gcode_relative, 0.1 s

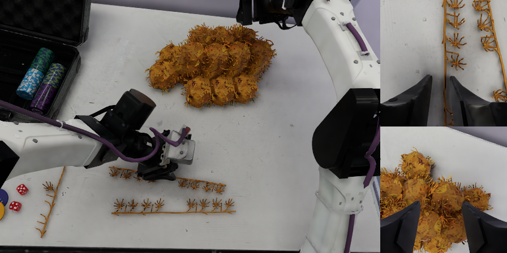R 593 -242 193, 74 22 -64, 28 -96 0, 55. L 257 -65 30, -14 -82 -55, -99 17 0, 26. Camera 3 1 717, 47 -14 -87, -5 -99 13

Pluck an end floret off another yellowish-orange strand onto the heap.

T2 G91 G1 X-0.4 Y0.2 Z-1.8 A0.0 B0.0 C0.0 S27.2
